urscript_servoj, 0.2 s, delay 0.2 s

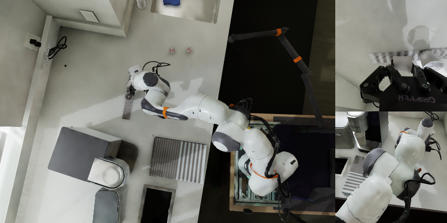R joints -48 56 23 -69 -14 145 -15, 731 -448 32, 40 -10 -91, 26 97 1, 46. Camera 508 -186 1429, 0 -8 -100, -100 -4 0
servoj([-0.8381, 0.9774, 0.3932, -1.1969, -0.2357, 2.5334, -0.2629])
rq_move(122)

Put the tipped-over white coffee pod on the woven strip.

servoj([-0.8285, 0.9716, 0.3778, -1.2086, -0.2403, 2.5448, -0.2485])
rq_move(35)
